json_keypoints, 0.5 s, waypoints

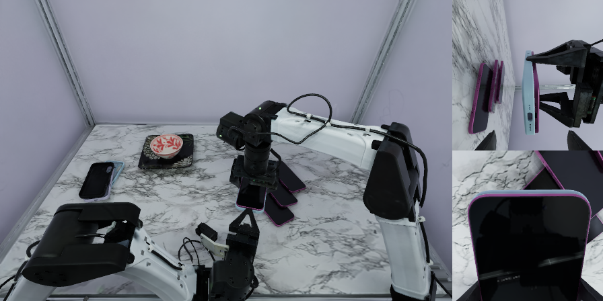R 282 -85 123, 16 -4 -99, -24 -97 0, 74. L 177 -61 115, 97 -25 -1, 0 -2 100, 62. Camera -180 -1 645, 76 -1 -65, 0 -100 1
{"right": {"points": [262.6, -80.2, 241.5, 293.4, -39.2, 123.2, 270.9, -130.9, 123.2]}, "left": {"points": [60.7, -31.0, 116.5, 177.1, -61.7, 156.3, 176.7, -60.1, 74.4]}}

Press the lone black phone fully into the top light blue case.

{"right": {"points": [262.6, -80.2, 241.5, 292.2, -44.0, 123.2, 272.0, -126.2, 123.2]}, "left": {"points": [104.4, -42.1, 117.4, 220.2, -74.1, 157.8, 220.5, -71.7, 76.0]}}
